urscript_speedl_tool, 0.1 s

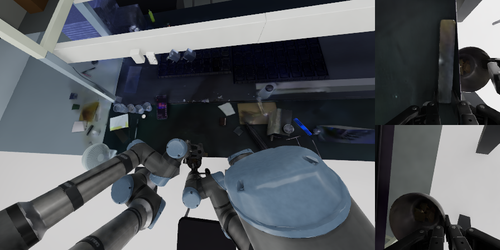R -89 835 -64, -4 96 29, 16 29 -94, 5. L -122 767 38, 0 100 0, -10 0 -100, 23. Camera 782, -16 95 26, 99 17 0

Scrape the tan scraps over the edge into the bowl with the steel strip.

speedl(in_tool([-0.014, 0.048, -0.108, -0.07, -0.02, 0.01]), a=5) # right
rq_move(254) # right
speedl(in_tool([0.001, -0.013, -0.003, 0.02, 0.00, -0.07]), a=5) # left
rq_move(125) # left
